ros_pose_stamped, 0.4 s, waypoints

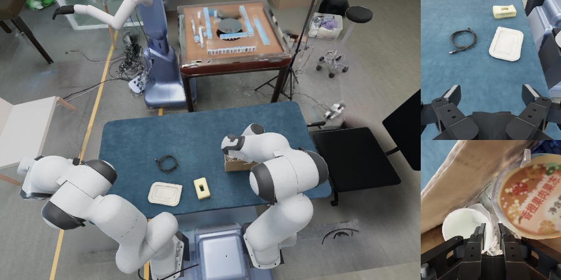R 439 -189 96, 9 20 -97, -70 -68 -21, 18. L 348 547 197, 1 -71 -71, -100 -2 0, 85. Camera -101 -3 1233, 50 -3 -86, -11 -99 -3
right_pose: {position: {x: 0.4388, y: -0.1889, z: 0.0964}, orientation: {x: -0.916, y: 0.385, z: -0.003, w: 0.113}}
right_gripper: {position: 0.0182}
left_pose: {position: {x: 0.3482, y: 0.5472, z: 0.1967}, orientation: {x: 0.661, y: -0.645, z: 0.273, w: 0.269}}
left_gripper: {position: 0.0848}

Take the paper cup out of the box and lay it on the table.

right_pose: {position: {x: 0.4388, y: -0.1889, z: 0.0944}, orientation: {x: -0.916, y: 0.384, z: -0.006, w: 0.112}}
right_gripper: {position: 0.0179}
left_pose: {position: {x: 0.3483, y: 0.5467, z: 0.1965}, orientation: {x: 0.661, y: -0.646, z: 0.271, w: 0.270}}
left_gripper: {position: 0.0850}
